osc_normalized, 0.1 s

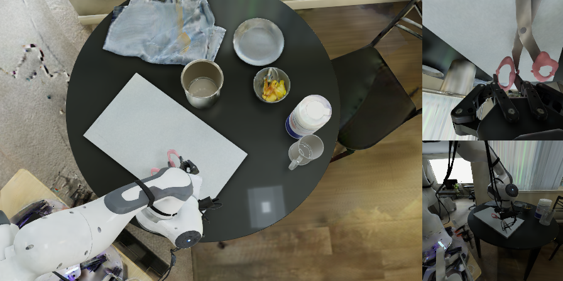R 506 -122 136, 42 56 -72, -88 46 -15, 39. Camera 455 -314 1327, 15 12 -98, 63 -78 0

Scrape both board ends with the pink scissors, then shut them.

[0.000, 0.000, 0.000, 0.000, 0.000, 0.000, 0.99]
